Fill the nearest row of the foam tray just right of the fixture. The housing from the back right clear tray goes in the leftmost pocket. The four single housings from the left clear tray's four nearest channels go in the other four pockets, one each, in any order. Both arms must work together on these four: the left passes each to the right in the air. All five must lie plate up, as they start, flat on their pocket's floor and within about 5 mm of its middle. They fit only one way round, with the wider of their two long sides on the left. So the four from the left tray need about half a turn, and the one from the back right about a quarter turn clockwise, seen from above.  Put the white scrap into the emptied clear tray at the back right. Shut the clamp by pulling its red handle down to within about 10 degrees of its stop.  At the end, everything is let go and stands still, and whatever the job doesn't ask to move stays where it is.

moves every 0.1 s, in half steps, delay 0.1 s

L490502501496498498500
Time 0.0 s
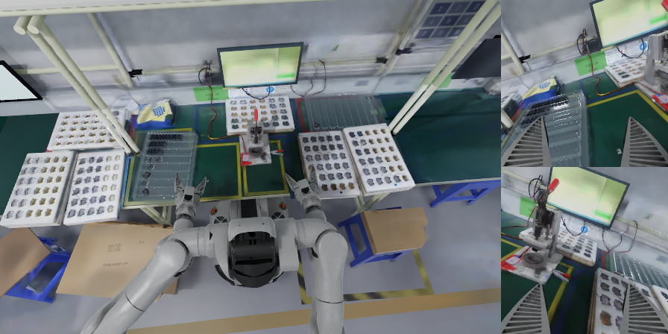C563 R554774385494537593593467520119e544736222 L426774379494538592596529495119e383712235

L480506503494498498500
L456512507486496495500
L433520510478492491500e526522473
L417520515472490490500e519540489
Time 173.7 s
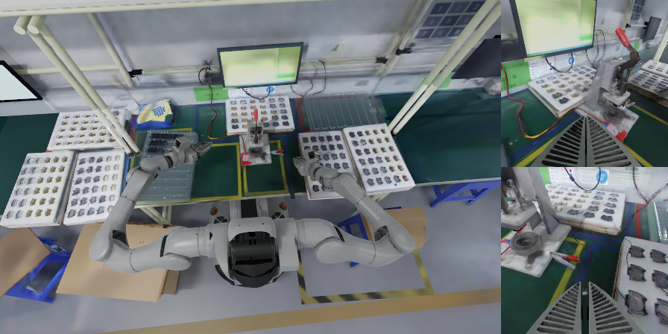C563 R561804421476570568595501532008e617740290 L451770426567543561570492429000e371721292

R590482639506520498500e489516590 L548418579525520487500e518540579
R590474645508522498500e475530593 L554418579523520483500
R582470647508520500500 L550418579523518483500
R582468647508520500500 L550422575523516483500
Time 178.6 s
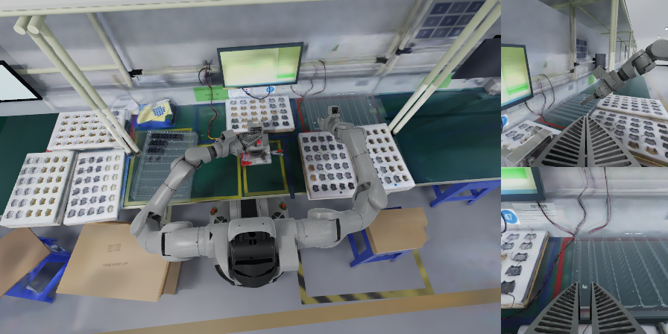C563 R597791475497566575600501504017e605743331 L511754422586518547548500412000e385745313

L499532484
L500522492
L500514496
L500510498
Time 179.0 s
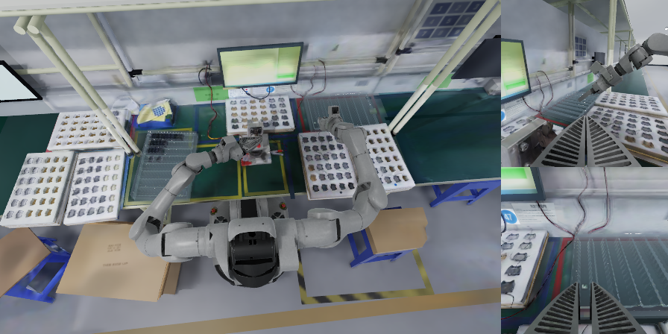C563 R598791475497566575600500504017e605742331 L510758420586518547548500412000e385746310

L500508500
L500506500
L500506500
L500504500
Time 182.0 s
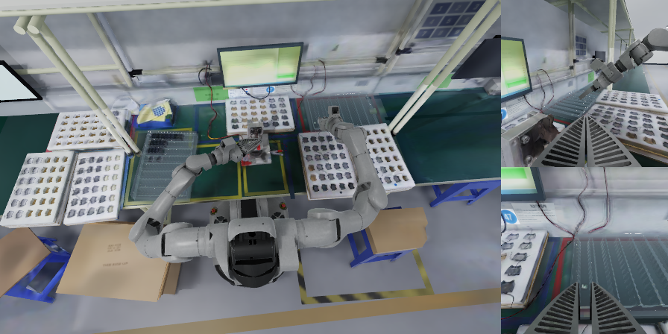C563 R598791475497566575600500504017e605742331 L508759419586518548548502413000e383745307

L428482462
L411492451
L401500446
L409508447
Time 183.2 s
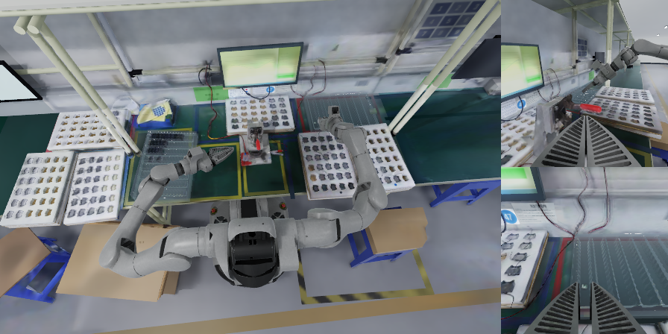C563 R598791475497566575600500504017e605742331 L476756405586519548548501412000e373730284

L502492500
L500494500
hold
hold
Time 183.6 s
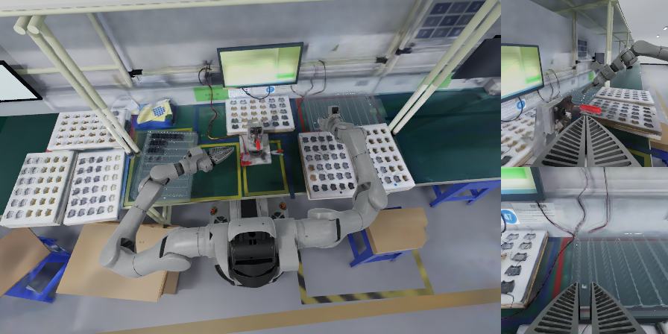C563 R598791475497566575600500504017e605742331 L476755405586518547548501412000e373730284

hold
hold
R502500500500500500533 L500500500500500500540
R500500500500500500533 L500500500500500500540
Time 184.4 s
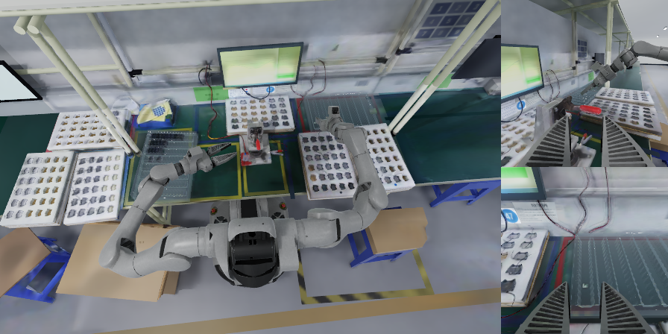C563 R598791474496567574600500504048e605742331 L476755405586518547548501412048e373730284

hold
hold
hold
hold
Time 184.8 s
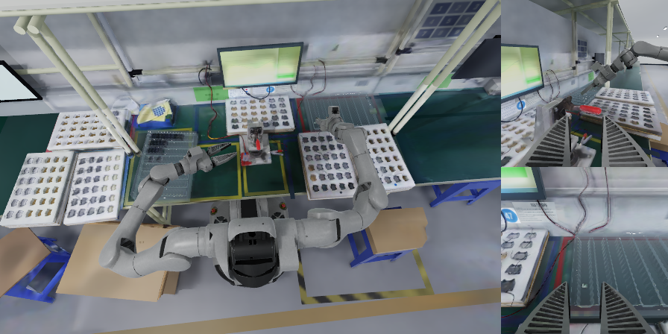C563 R598791475496567574600500504048e605742331 L476755405586518547548501412048e373730284

hold
hold
hold
hold
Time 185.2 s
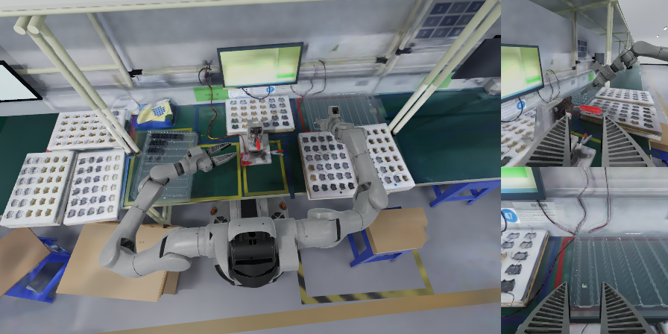C563 R598791475496567574600500505048e605742331 L476755405586518547548501412048e373730284

hold
hold
hold
hold
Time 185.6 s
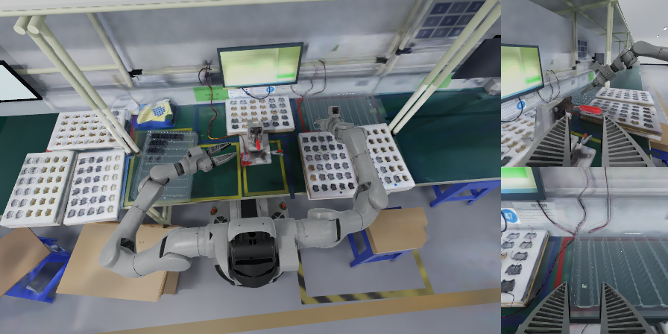C563 R598791475496567574600500505048e605742331 L476755405586518547548501412048e373730284

hold
hold
hold
hold
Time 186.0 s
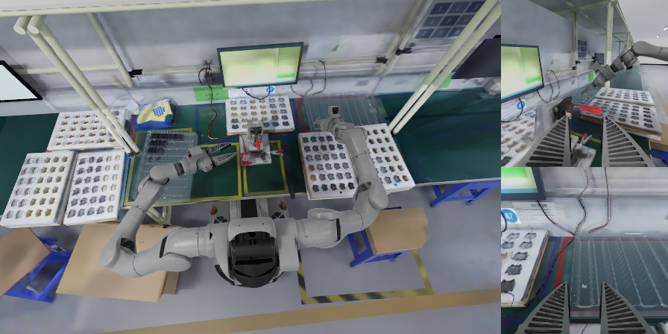C563 R598791475496567574600500505048e605742331 L476755405586518547548501412048e373730284

done
